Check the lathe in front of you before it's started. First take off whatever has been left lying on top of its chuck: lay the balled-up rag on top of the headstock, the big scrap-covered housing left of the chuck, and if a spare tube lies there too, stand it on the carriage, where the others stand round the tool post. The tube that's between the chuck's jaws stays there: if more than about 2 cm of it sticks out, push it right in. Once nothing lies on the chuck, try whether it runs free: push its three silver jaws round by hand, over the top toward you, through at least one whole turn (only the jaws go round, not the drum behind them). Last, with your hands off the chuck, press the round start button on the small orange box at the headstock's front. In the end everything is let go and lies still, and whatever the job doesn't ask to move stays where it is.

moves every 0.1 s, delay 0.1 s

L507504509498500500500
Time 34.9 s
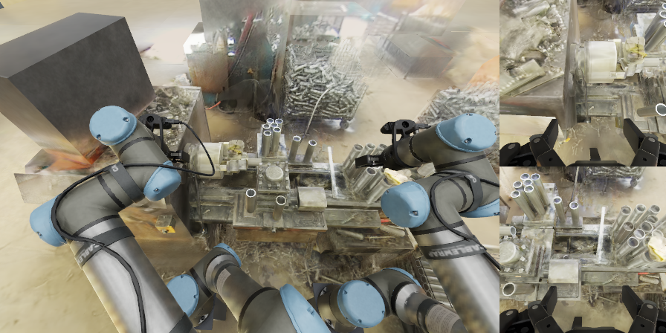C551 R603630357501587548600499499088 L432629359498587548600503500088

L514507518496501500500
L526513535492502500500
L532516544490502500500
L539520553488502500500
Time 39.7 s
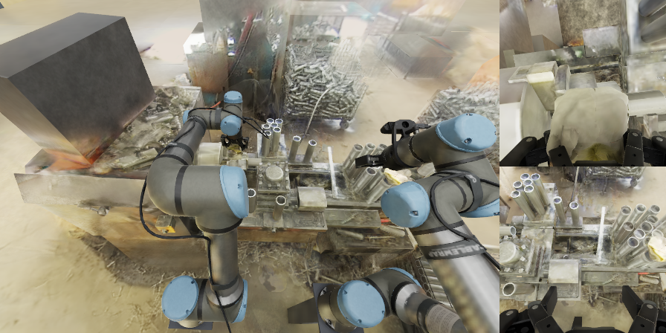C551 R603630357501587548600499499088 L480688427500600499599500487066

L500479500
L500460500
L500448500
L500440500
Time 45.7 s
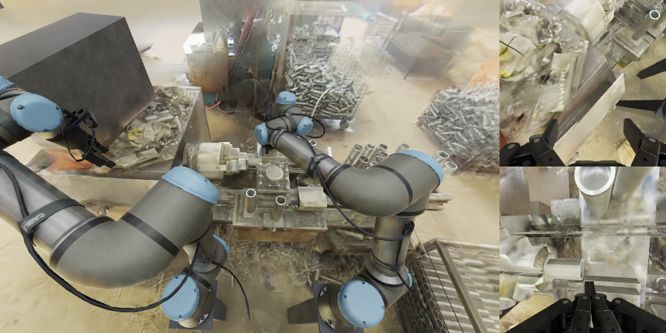C551 R522689424483598501598517497000 L373633358531592522570494429088

R496545500 L475506450504477484500
R497534500 L479505466503483488500
R497527499 L484504476502488491500
R499514500 L493503490500495496500
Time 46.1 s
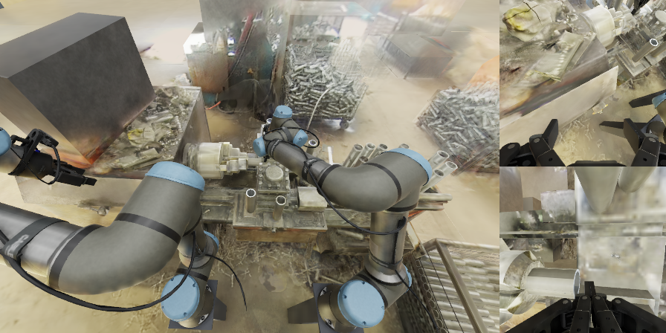C551 R521702424483598501598517497000 L365635344538586534583484447088

R499507499 L497502496
hold
hold
hold
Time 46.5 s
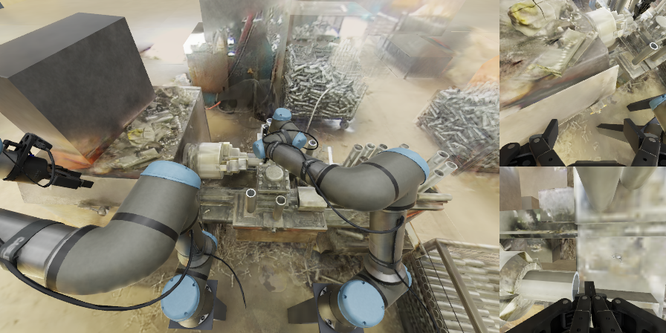C551 R520704424483599501598517497000 L364635343539585534584482448088

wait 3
R497501500
R495501500
R492501501
R492500501
R488500501
R486500500
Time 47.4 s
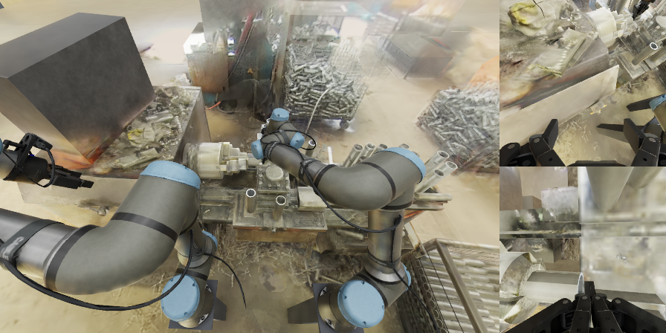C551 R518704424483599500598517497000 L364635343539585534584482448088

R482500500
R482500500
R481500501
R481500501
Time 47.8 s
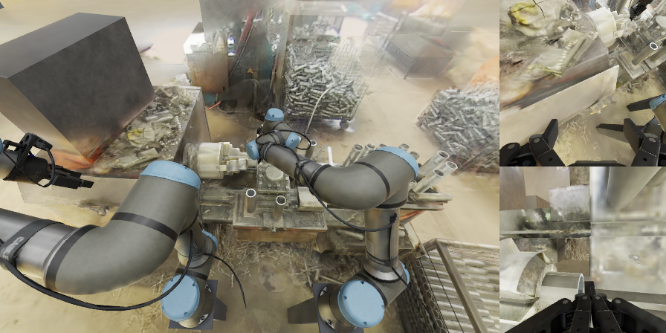C551 R511704424483599500598517497000 L364635343539585534584482448088

R482499500
R484499500
R491499500
R496500501
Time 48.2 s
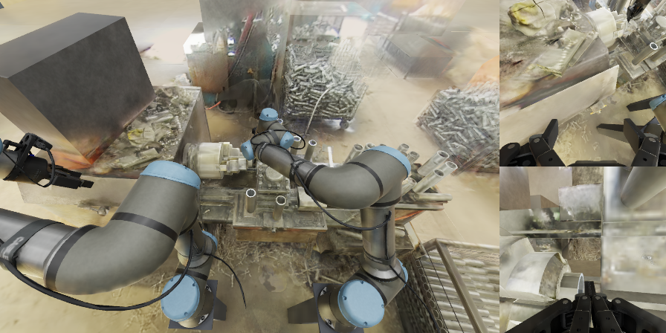C551 R505704424483599500598517497000 L364635343539585534584482448088

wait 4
R499500500
R498500500
R497500500
R498500500
R498500500
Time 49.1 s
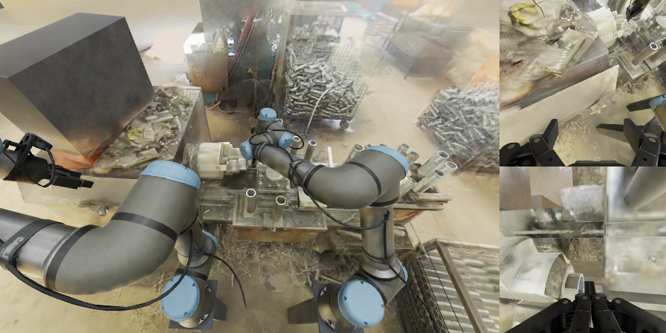C551 R505704425483599501598517497000 L364635343539585534584482448088

R498500500
R497500500
R498500500
R497500500
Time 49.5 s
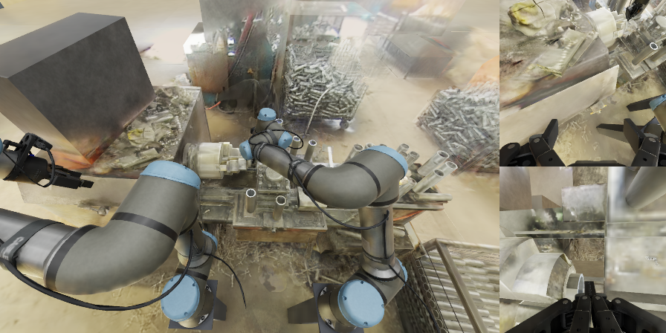C551 R504704425483599501599517497000 L364635343539585534584482448088

R496500499
R495500499
R500500500
hold
R501500500
hold
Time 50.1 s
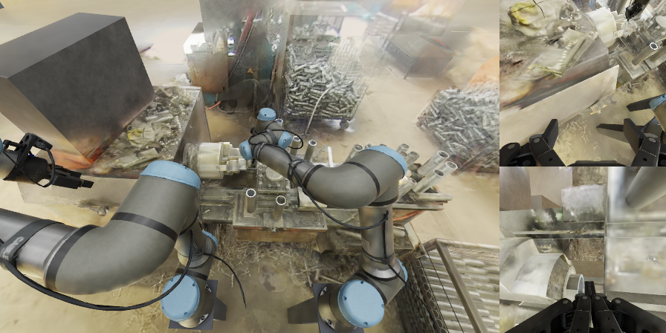C551 R504704425483599500599517497000 L364635343539585534584482448088

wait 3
R504489500
R507478500
R505455500
R500440500
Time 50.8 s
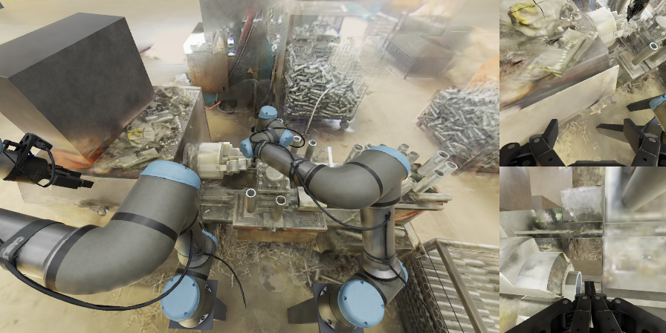C551 R506698425483599500599517497000 L364635343539585534584482448088

R489437499502500500500
R480445497503500500500
R460464494506500500500
R447477492507500500500
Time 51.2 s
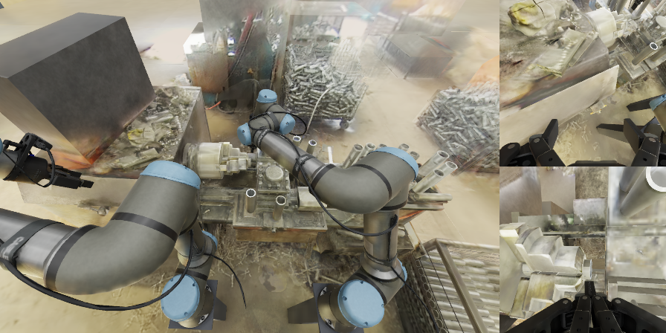C551 R500678424483599503599517498000 L364635343539585534584482448088

R446497491507500500500
R456506494505500500500
R473522495
R483529496
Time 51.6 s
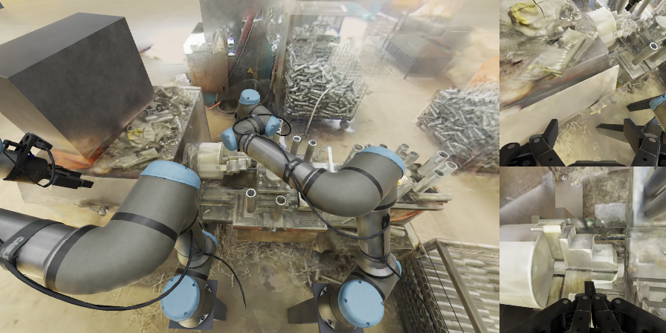C551 R483679422483598510599517499000 L364635343539585534584482448088

R494528496
R497523496
R500513494502500500500
R500508493
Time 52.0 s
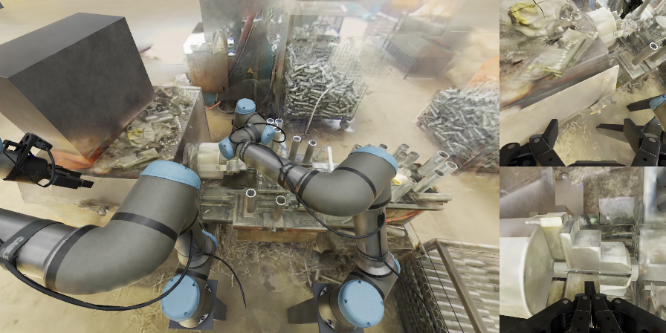C551 R481688421483598511599517499000 L364635343539585534584482448088

R500503493503500500500
R499500495503500500500
R499501495504500500500
R499501495504500500500
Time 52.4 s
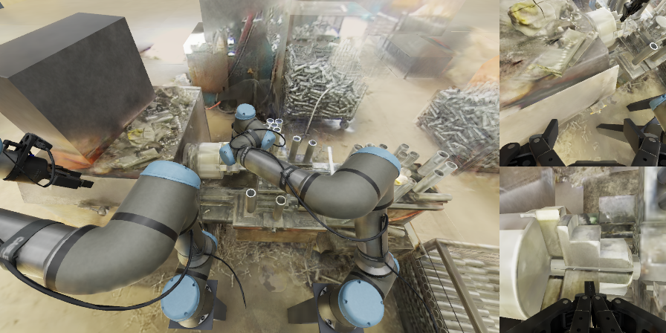C551 R482689419483597516599517500000 L364635343539585534584482448088

R499503493503500500500
R499504491503500500500
R499507489504500500500
R499508488506500500500
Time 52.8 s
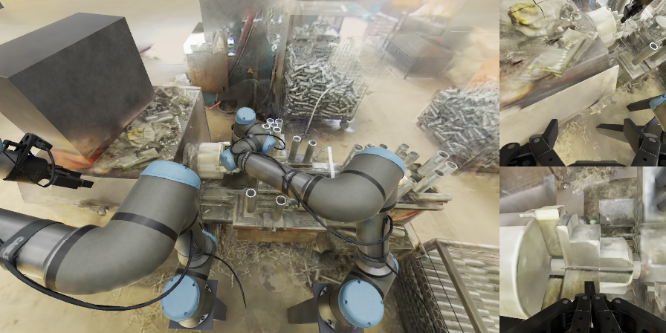C551 R481690417483596520598517500000 L364635343539585534584482448088

R499509488506499499500
R499510489506499499500
R499511490506500499500
R500511491506500500500
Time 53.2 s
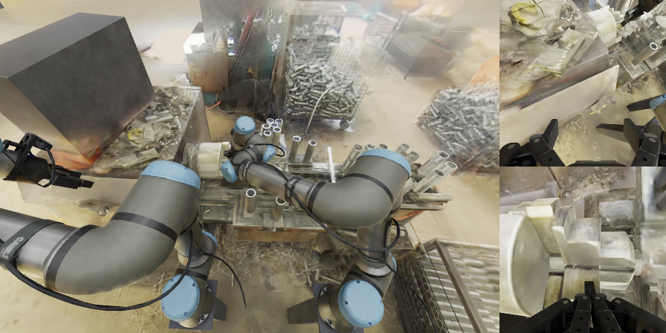C551 R481693414483594528599517502000 L364635343539585534584482448088

R500511491505500500500
R500511492505499500500
R500512493505500499500
R500512494506500499500
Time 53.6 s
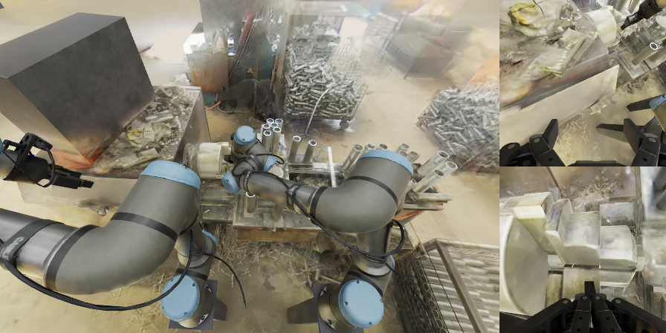C551 R481696412483592535599517503000 L364635343539585534584482448088

R500507494503500499500
R500502494
R500484495497500500500
R499468496496500501500
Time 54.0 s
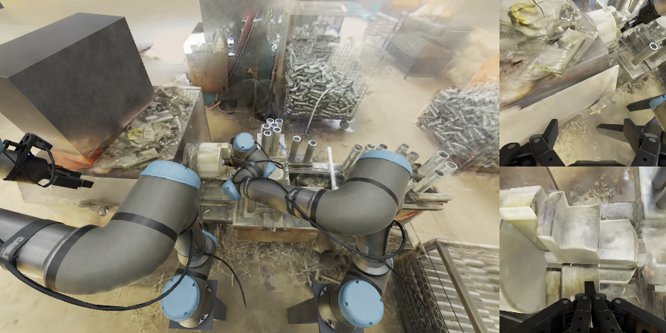C551 R481696410484592536599516504000 L364635343539585534584482448088

R499455511491500501500
R500453525488500500500
R500460545485500500500
R500473553485500500500
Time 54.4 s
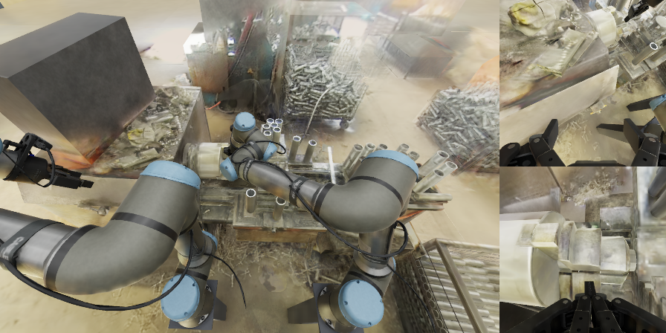C551 R481681417483596524599517502000 L364635343539585534584482448088

R501494561485500500500
R500508561486500500500
R501526549488500500500
R500533537490500500500
